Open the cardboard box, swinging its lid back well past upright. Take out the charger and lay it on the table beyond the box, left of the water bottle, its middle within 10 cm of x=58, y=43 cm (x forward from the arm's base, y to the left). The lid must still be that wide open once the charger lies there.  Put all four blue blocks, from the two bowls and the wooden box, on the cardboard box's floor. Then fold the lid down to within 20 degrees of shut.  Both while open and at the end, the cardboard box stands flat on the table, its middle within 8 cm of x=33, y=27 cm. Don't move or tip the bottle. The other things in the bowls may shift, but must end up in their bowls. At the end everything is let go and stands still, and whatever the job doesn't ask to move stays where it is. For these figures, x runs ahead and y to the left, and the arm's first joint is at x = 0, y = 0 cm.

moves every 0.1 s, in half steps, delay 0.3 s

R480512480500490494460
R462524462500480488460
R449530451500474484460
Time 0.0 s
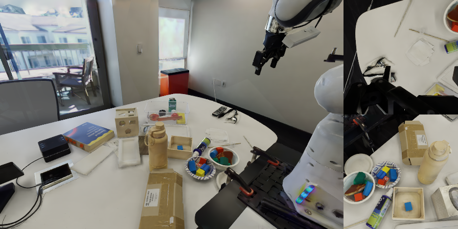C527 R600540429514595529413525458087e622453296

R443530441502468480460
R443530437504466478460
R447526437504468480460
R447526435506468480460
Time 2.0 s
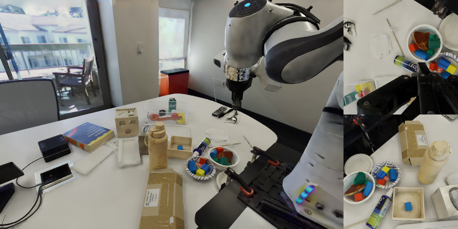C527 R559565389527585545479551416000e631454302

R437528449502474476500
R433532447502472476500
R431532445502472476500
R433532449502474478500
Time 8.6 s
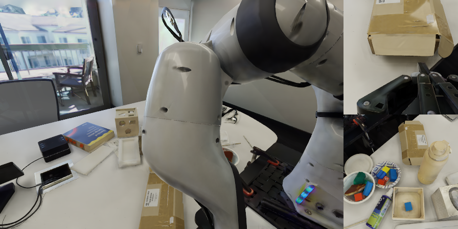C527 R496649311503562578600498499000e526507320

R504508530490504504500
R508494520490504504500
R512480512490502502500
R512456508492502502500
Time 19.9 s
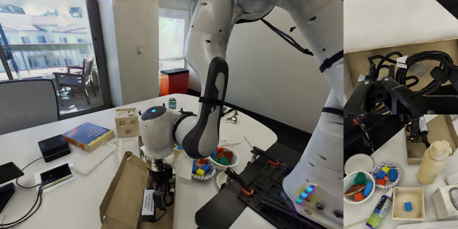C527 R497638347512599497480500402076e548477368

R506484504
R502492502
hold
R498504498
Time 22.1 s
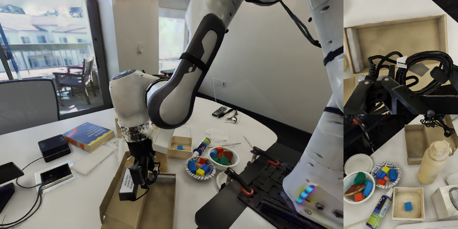C527 R481612349516599497480500402076e556467365

R404510515498500494490
R398514519498500494490
R396514521498500494490
R398512523498500494490
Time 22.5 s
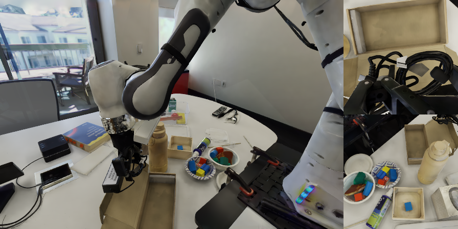C527 R469608351517598497481500402076e552471365

R396512523
R392512525
R398512523500500494490
R400528523500500494490
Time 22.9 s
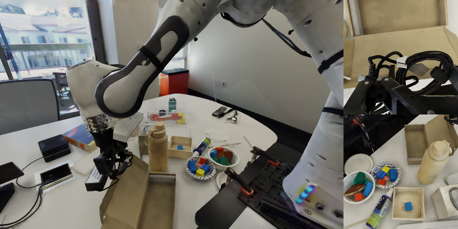C527 R456608353519598496481500402076e545480366

R402546523500502494490
R412552521
R434576519
R452592516
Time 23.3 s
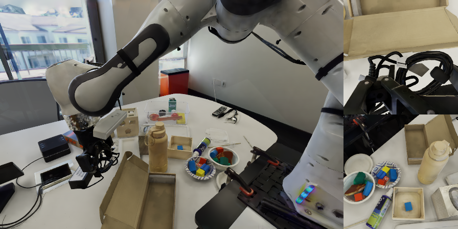C527 R443609355521598496482500402076e538490364

R468596516
R476600518
R478602518
R476594518
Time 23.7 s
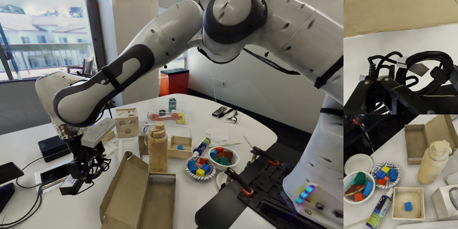C527 R435618355522597494481499402076e531504361

R474598518
R472600518506498502490
R472598518506498504490
R476592518506498504490
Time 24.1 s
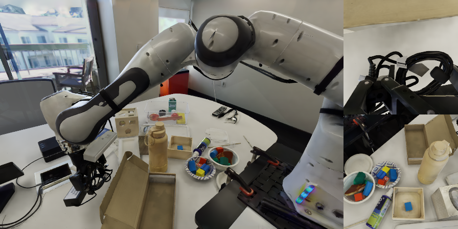C527 R435632355524597493480498402076e528515359

R482580518506500504490
R484566520506500504490
R484550520506500504490
R486540520506500504490
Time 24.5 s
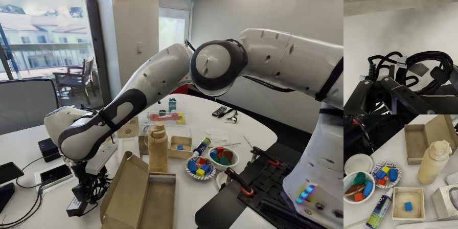C527 R434644355524597493481498402076e526527356

R488534518508498504490
R492532518508498504490
R492530516508498504490
R494528516506498504490
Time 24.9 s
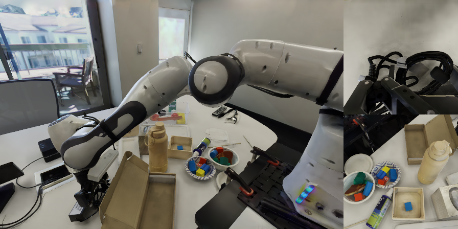C527 R434651355524597493480497402076e526533354

R494528518506498504490
R494526518506498504490
R496524518506498504490
R496524516506498504514e498508490
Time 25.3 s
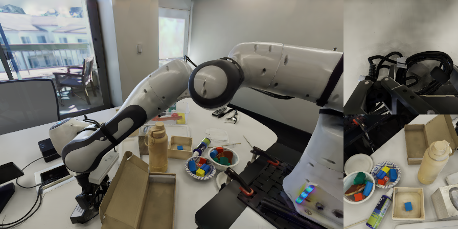C527 R434653355524597493480498402076e526535354

R496524516506498504511e498508490
R496522516506500504511
R496516514506500504506
R496514512
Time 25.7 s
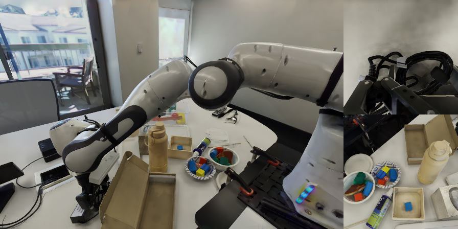C527 R434654355524597493481498402079e526535353

R498510506
R500508502
R500506500
R502504500
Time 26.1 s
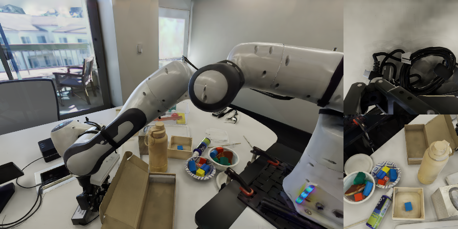C527 R434655357523597495481500402087e526536353

hold
hold
hold
hold
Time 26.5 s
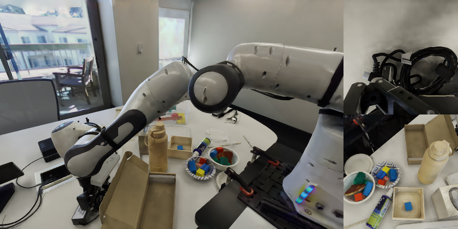C527 R434656357522597496481500402087e526536352

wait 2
R506476500
R512454498
R514414498
R518376498
R520348496
R524334496
